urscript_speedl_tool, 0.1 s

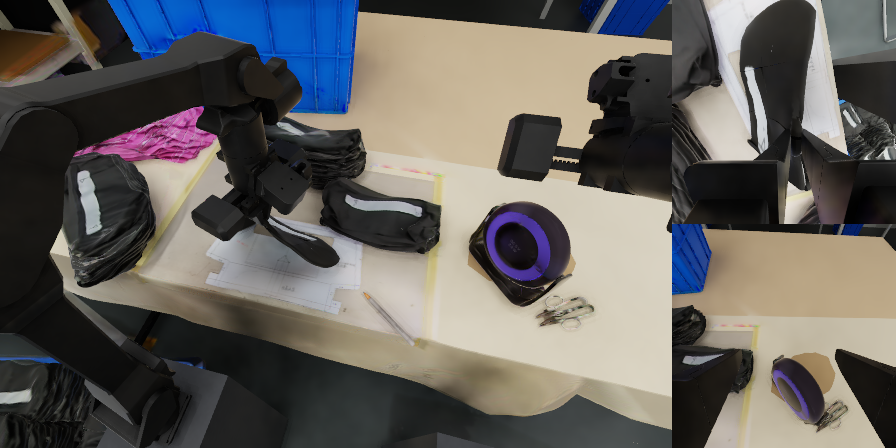R 274 267 287, 18 64 74, 97 -1 -23, 86. L -123 418 315, -3 100 -4, -52 -5 -85, 7. Camera 543, -1 81 58, 100 1 0

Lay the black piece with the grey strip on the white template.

speedl(in_tool([0.000, 0.000, 0.000, 0.00, 0.00, 0.00]), a=5) # right
rq_move(0) # right
speedl(in_tool([0.002, 0.018, 0.013, 0.01, 0.00, -0.11]), a=5) # left
rq_move(255) # left
